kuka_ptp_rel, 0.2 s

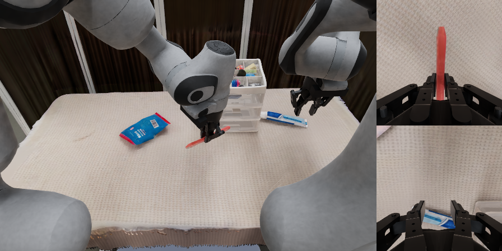R joints -9 5 -7 -137 3 149 114, 508 -394 156, 11 -1 -99, -3 100 -2, 40. L joints -5 14 -32 -134 28 145 127, 426 -56 115, 12 9 -99, 77 62 15, 13. Camera -153 -36 675, 75 5 -66, 4 -100 -3

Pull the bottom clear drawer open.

R: PTP_REL {A1 3.08, A2 0.03, A3 3.21, A4 -5.55, A5 2.49, A6 11.63, A7 3.52}
R: GRIP(39.6)
L: PTP_REL {A1 4.18, A2 -2.42, A3 1.29, A4 -1.62, A5 -1.42, A6 1.20, A7 7.48}
L: GRIP(0.0)
